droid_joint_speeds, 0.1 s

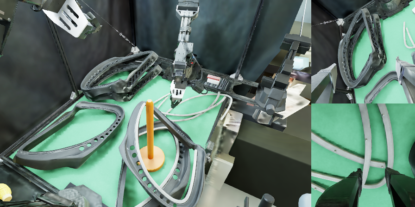R joints 17 4 21 0 62 -92, -97 -117 89, 0 3 -100, -34 94 2, 23. L joints 9 -26 -20 -1 74 35, 52 152 548, 12 -88 -47, -85 15 -50, 67. Camera -335 523 723, 34 -65 -68, -89 -47 1

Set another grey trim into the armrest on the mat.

[0.01, 0.00, -0.01, 0.00, 0.01, 0.01, 0.69, 0.00, 0.00, 0.00, 0.00, 0.00, 0.00, 0.10]
